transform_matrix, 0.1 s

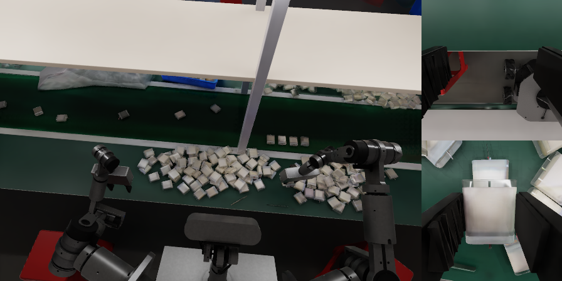R 463 -327 67, 20 5 -98, 23 -97 0, 39. L 338 447 101, -4 1 -100, -1 -100 -1, 72. Camera -88 20 1179, 55 3 -83, 9 -100 2
right matrix: 0.952 0.233 0.197 0.463 0.229 -0.972 0.046 -0.327 0.202 0.001 -0.979 0.067; gripper: 0.039
left matrix: 0.999 -0.012 -0.040 0.338 -0.012 -1.000 0.013 0.447 -0.041 -0.013 -0.999 0.101; gripper: 0.072

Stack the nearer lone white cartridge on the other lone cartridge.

right matrix: 0.952 0.236 0.196 0.487 0.231 -0.972 0.048 -0.321 0.202 -0.001 -0.979 0.048; gripper: 0.034
left matrix: 0.999 -0.012 -0.041 0.338 -0.012 -1.000 0.013 0.447 -0.041 -0.012 -0.999 0.101
